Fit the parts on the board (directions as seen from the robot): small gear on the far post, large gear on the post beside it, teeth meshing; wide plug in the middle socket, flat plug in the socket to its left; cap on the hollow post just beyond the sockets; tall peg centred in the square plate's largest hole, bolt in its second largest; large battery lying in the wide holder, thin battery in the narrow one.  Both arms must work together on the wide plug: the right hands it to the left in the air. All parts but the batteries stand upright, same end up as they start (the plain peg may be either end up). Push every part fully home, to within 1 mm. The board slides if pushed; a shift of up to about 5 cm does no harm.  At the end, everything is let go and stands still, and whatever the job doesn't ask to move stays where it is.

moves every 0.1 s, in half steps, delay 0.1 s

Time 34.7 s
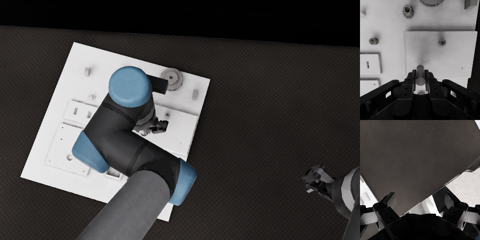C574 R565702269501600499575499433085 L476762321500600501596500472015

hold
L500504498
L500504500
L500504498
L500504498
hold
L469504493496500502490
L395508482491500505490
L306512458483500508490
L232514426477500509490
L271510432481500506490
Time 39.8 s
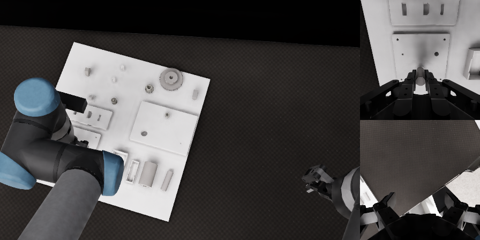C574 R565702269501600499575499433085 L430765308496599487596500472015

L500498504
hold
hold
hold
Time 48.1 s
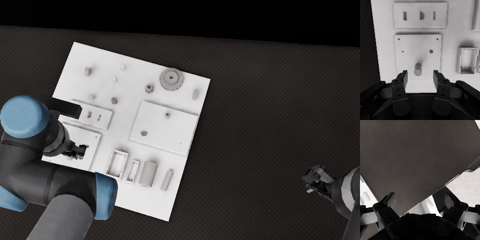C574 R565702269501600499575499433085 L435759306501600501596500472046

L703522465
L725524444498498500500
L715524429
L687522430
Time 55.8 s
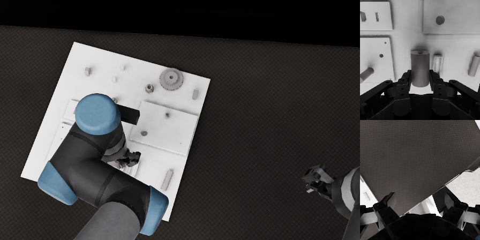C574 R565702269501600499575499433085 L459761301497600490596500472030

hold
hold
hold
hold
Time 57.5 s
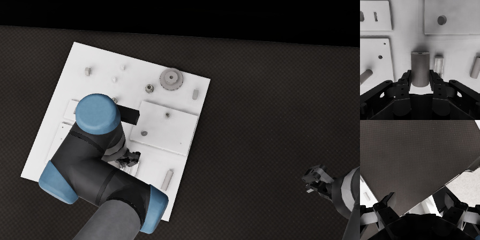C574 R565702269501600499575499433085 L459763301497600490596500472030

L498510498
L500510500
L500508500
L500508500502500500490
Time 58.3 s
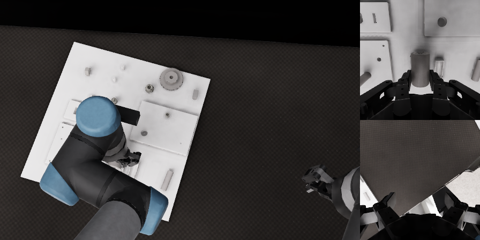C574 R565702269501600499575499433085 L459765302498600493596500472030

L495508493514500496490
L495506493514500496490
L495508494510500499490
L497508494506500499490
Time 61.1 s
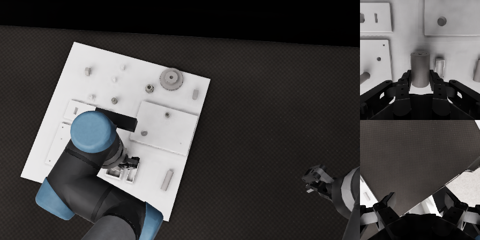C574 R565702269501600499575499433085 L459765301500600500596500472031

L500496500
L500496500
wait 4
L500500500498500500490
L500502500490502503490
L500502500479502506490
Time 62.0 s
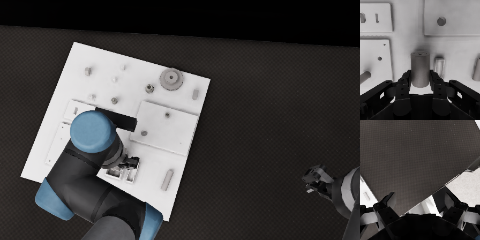C574 R565702269501600499575499433085 L459765301500600500596500472031

L500502498467502512490
L497500494455502513490
L495494491449502516490
L495490489447500516490
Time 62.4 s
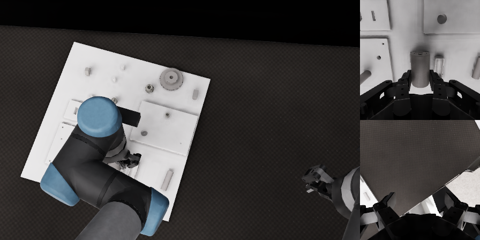C574 R565702269501600499575499433085 L459764300495599486596501471031

L495486489451500514490
L495488489463500510490
L495492493475500507490
L497496494484500504490
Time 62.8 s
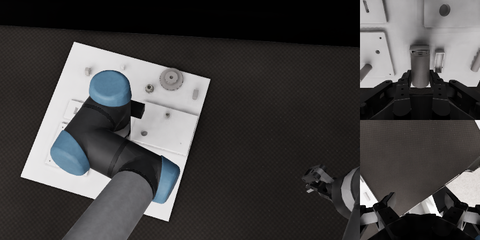C574 R565702269501600499575499433085 L459762299490594468596501471031

L498500496492500501490
L498502498
L498504498
L498504498
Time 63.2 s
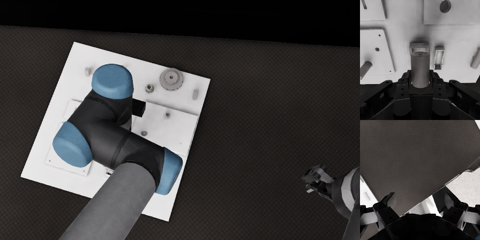C574 R565702269501600499575499433085 L459762299489593465596500470031

L498504500
hold
hold
hold
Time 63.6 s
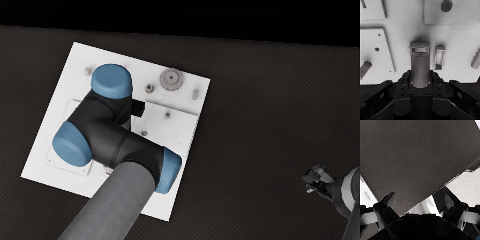C574 R565702269501600499575499433085 L458762299490593465596500471031

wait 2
L500500498512498497490
L500502498523498493490
L500502496535498490490
L500502496543498487490
L500502496535498490490
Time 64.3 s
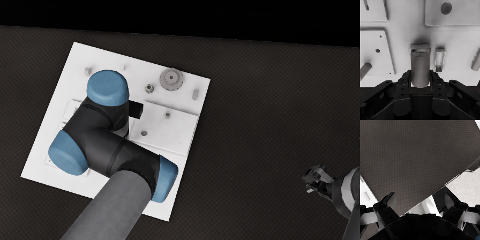C574 R565702269501600499575499433085 L458763299493596474596500471031

L500504496525498493490
L500504496516500496490
L500506496508500499490
L500506498
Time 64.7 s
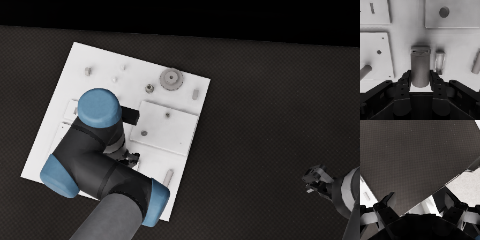C574 R565702269501600499575499433085 L458764299496599484596500472031

L500506498
L502506500
L502506500
L502506500
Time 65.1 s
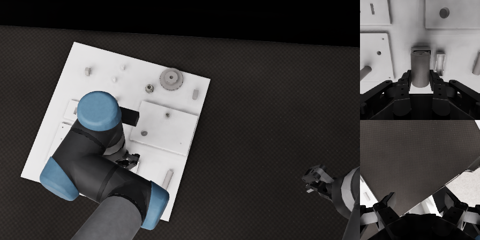C574 R565702269501600499575499433085 L458764299496599485596500472031

L502506500502500500490
L500506500506500497490
L500508498510500497490
L500506496510500497490
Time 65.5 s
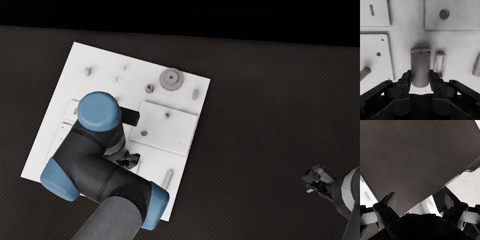C574 R565702269501600499575499433085 L458765299496599487596500472030

L500506496512500497490
L499506494514500496490
L499506494514500496490
L499508494510500499490
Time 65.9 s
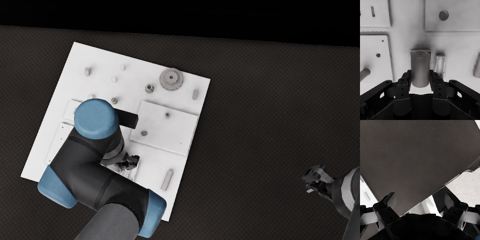C574 R565702269501600499575499433085 L458765299498600492596500472031

L499508494508500499490
L499508494
L499508494
L500506496
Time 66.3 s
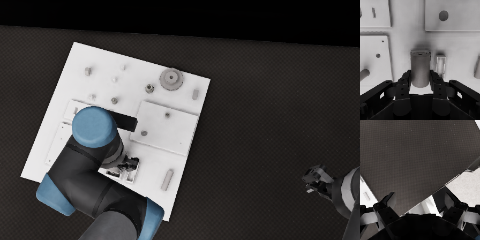C574 R565702269501600499575499433085 L458766299499600495596500472031

L500504496
L500504496
L500504496
L500504496
L499504494
L499504494
L499504494
L499504494
L499504494
L499504494
L499504494
L499504494
L500498496
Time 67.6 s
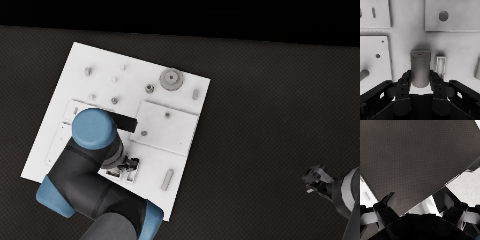C574 R565702269501600499575499433085 L458766299499600496596500472031

L500494496
L500488496488500503490
L500482496479500506490
L500478496471500509490
L500476496465500510490
L500482496473500507490
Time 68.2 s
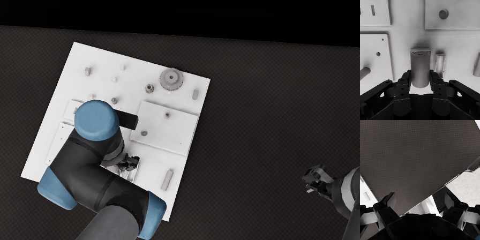C574 R565702269501600499575499433085 L458764299496599487596500472031

L500486498481500506490
L500492498488500503490
L500496500
hold
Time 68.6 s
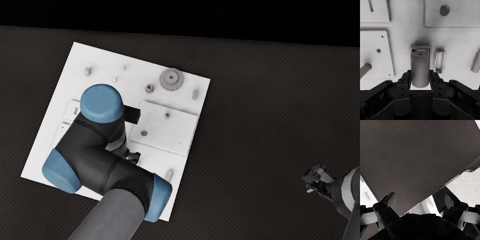C574 R565702269501600499575499433085 L458763299494598479596500472031

hold
hold
hold
hold
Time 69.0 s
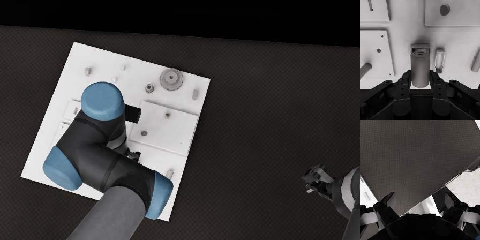C574 R565702269501600499575499433085 L458763299494597478596500472031

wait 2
L500502496
L497504494
L497508494
L497510494
L500510496
L500510496
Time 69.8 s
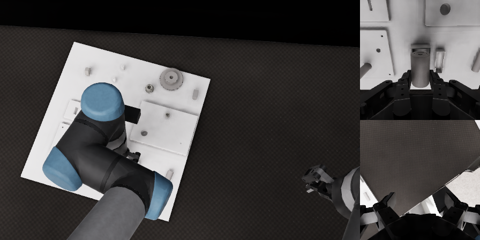C574 R565702269501600499575499433085 L458763298494598479596500472031

L500510496
L500510498
L500510498
L500510500
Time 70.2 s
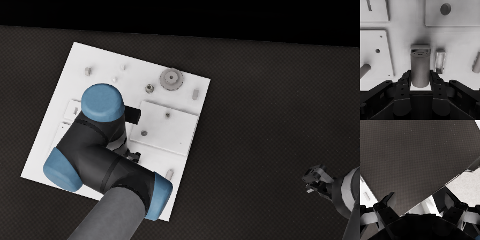C574 R565702269501600499575499433085 L458764299494598479596500472031

L500508500
L500508500
L500508500504500500490
L500508498508500497490
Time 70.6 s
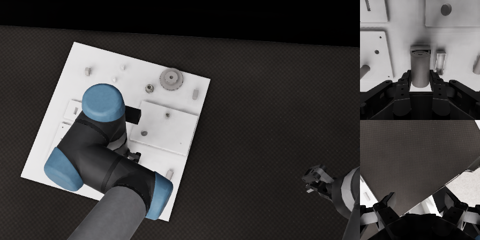C574 R565702269501600499575499433085 L458765299494598479596500472031

L500508498510500497490
L498508496514500496490
L499506494516500496490
L499506494516500496490
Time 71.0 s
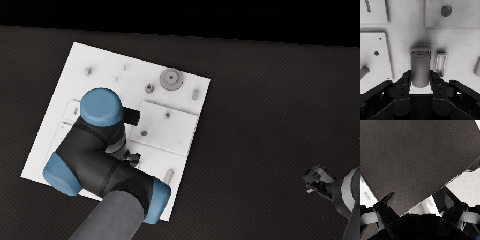C574 R565702269501600499575499433085 L458766299495598483596500472031

L500506496512500497490
L500506496508500497490
L500506496
L500506496
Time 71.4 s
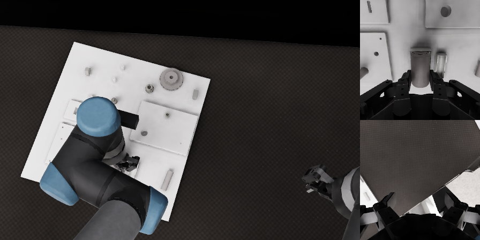C574 R565702269501600499575499433085 L458767299497599488596500472031

L500504496
hold
hold
hold
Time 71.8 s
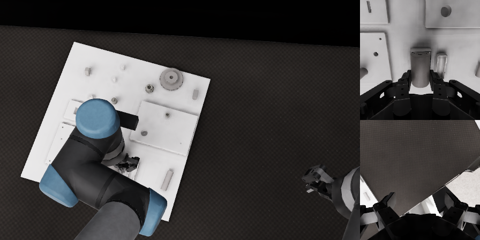C574 R565702269501600499575499433085 L458767298497599488596500472031

L500506498
L500510500504500500490
L500508502
L500508502
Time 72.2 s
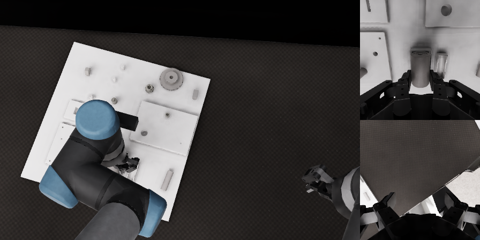C574 R565702269501600499575499433085 L458768298497599489596500472031

L500506500
hold
L500502500500500500514
L500502500500500500512
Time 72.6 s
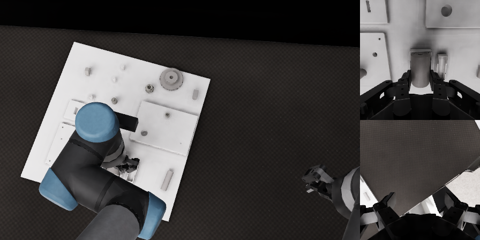C574 R565702269501600499575499433085 L458768298498599490596500472031

L500500500500500500512
L500498500500500500512
L500488500500500500510
L500480500
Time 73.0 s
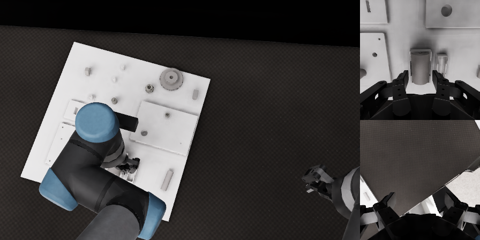C574 R565702269501600499575499433085 L458768298497599490596500472043

L500474500
L500468502
L502464502
L502462504
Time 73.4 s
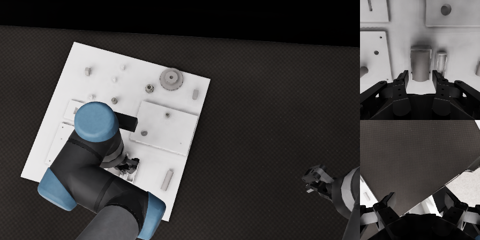C574 R565702269501600499575499433085 L458766298497599489596500472043

L502460504
L502460504
L502468504
L502476504
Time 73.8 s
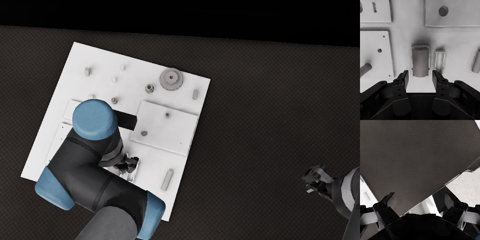C574 R565702269501600499575499433085 L458762298497599489596500472043

L503484506
L503488506
L502492504
L502494504
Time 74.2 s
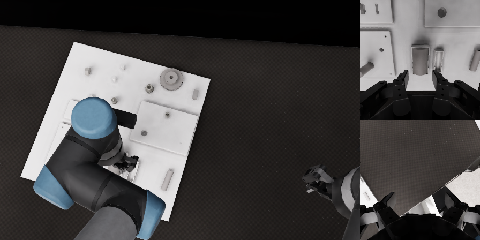C574 R565702269501600499575499433085 L458760298497599490596500472043

hold
hold
hold
hold
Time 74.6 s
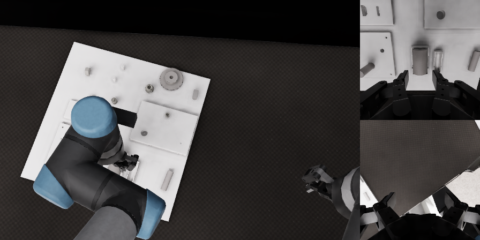C574 R565702269501600499575499433085 L458760299498599490596500472043

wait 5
L498504498
L540514495502504502500
L628534479512510499500
L712552453520518496500
L694546455517516494500
L685544446517516494500
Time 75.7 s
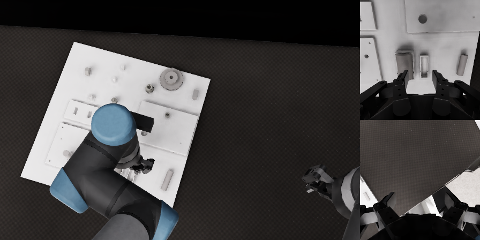C574 R565702269501600499575499433085 L477764295498600496594500467043

L624530458511510495500
L579520471506506497500
L542512481
L519506490
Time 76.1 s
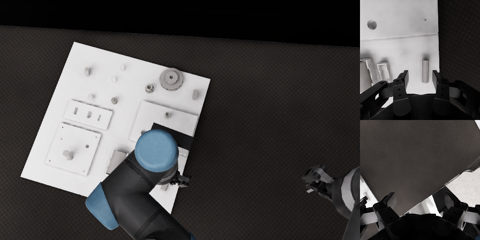C574 R565702269501600499575499433085 L489767292500600500593500464043

L507502495
L502502498
hold
hold
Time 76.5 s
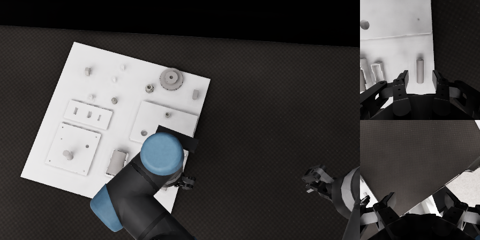C574 R565702269501600499575499433085 L490768291500600500593500464043

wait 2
L498508500
L498526500
L498536500
L500532500
L500522500
L500512500
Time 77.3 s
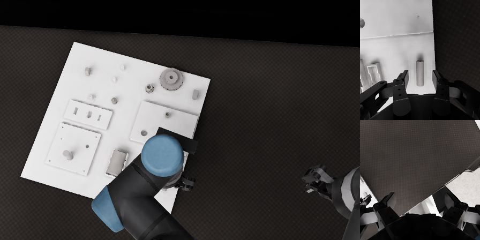C574 R565702269501600499575499433085 L490772291500600500593500464043

L500506500
hold
hold
hold
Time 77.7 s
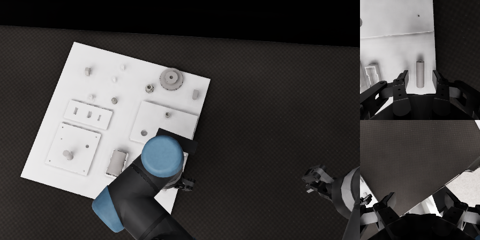C574 R565702269501600499575499433085 L490772291500600500593500464043

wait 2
L500500500500500500460
L500500500500500500460
L500500500500500500460
hold
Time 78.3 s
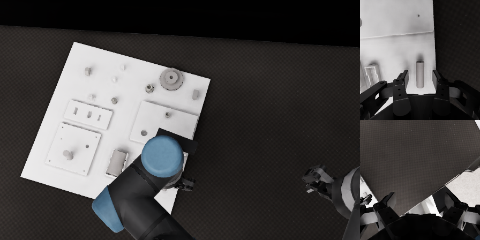C574 R565702269501600499575499433085 L490772291500600500593500464030

L500500500500500500470
L500500500500500500486
L500500500500500500487
L500500500500500500487
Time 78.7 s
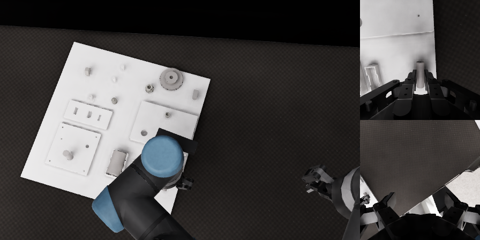C574 R565702269501600499575499433085 L490772291500600500593500464013

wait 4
L500492500
L500486500
L500486500
L500486502
L502490502
L502492504
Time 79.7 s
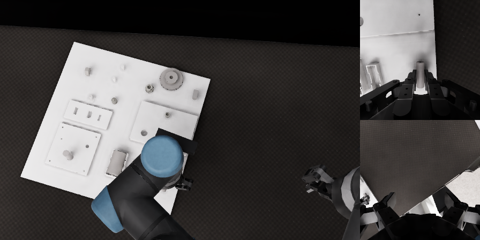C574 R565702269501600499575499433085 L490771290499600499593500464013

L502492504
L502494504
L502494504
L502496504
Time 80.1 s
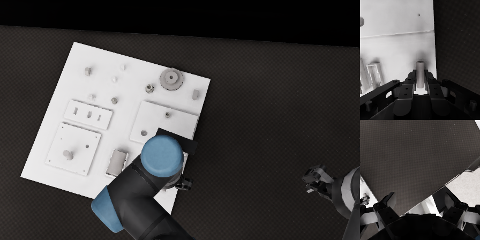C574 R565702269501600499575499433085 L490771291500600500593500464013

L502496502
hold
hold
hold
